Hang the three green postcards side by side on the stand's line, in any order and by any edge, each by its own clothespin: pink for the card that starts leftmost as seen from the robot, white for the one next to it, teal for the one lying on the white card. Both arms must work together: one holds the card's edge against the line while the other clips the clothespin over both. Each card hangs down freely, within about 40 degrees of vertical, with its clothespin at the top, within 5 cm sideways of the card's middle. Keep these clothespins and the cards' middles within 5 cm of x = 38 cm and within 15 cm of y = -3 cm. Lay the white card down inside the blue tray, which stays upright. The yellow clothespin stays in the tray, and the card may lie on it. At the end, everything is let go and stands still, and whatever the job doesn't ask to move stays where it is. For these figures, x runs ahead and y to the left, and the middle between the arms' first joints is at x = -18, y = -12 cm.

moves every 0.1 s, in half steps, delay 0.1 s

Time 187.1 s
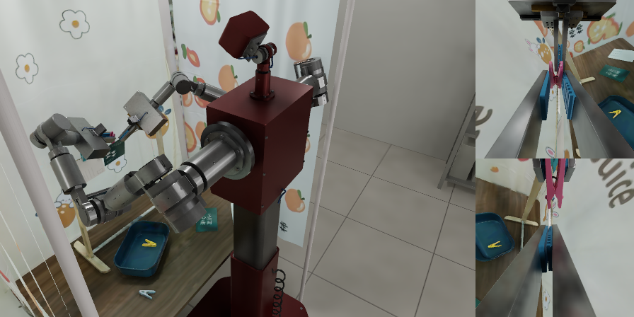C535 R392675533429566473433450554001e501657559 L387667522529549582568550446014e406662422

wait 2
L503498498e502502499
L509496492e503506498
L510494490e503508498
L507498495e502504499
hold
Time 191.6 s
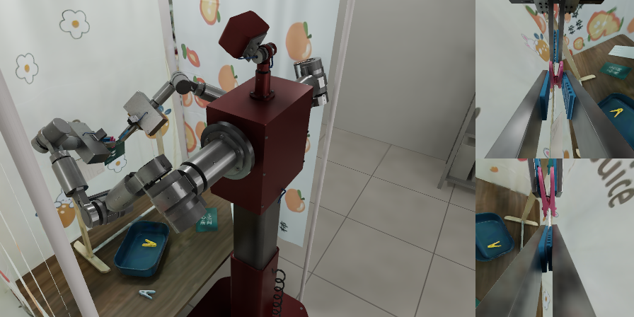C535 R392675533429566473433450555001e502657560 L386672523528550582567550446014e407663423

hold
R500502500
L500502500
R499502498 L500504500
R500504500e502490521
Re502490525
R501504502 L500502500
R500504500
L500502500
R500504500e500492514 L500504500
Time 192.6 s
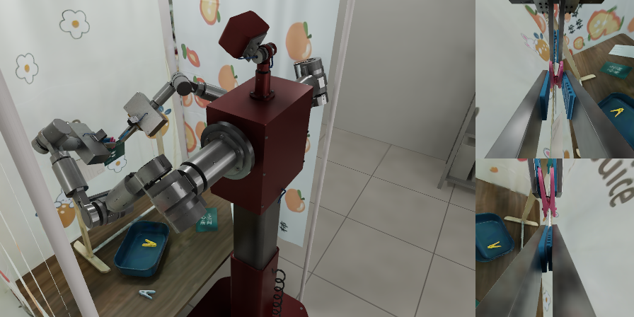C535 R392676533429565473433450555001e502656563 L386673523528550582567551446014e407664422

Re501490516 L500504500
R501504502 L500504500
R500500500 L500500500
hold
hold
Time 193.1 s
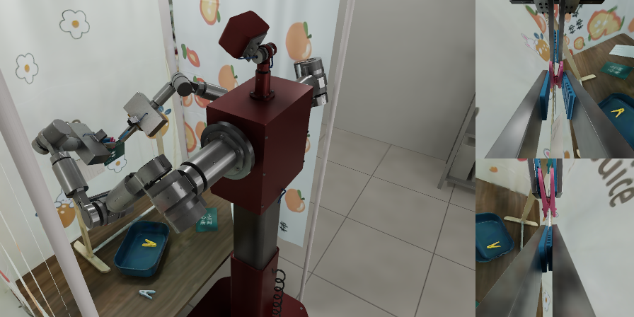C535 R392676533429565473433450555001e502655564 L386673523528549582567551446014e407664422

hold
L500502500500500500532
L500500500500500500532
L500500500500500500514
hold
hold
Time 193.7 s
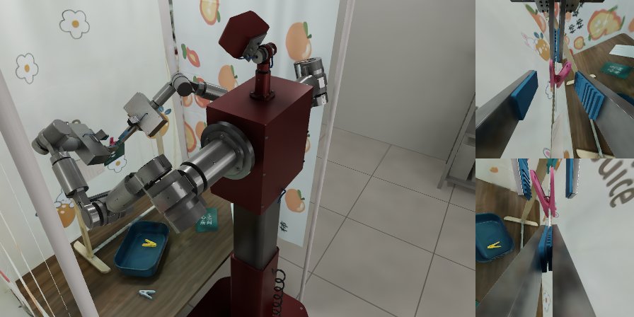C535 R392676533429565473433450555001e502655564 L386673523528550582567551446046e407664422

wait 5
R500500500500500500535
R500500500500500500535
R500500500500500500518
hold
hold
hold
R509504506 L500498500
R517510515 L498498501
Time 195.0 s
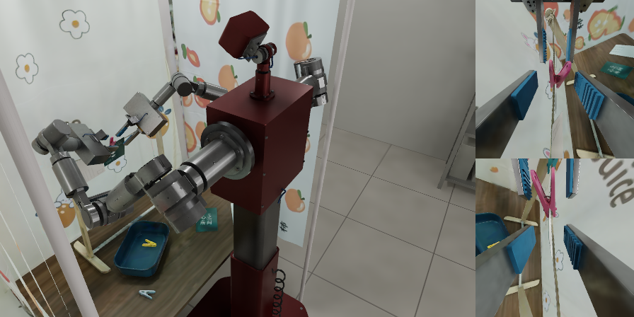C535 R393676532429565472433450554036e503656565 L386673523528550582567551446046e407664422

R521512520 L498498504
R521512520 L498496504
R520512518 L495496503
R520512518 L495496503
R511506512
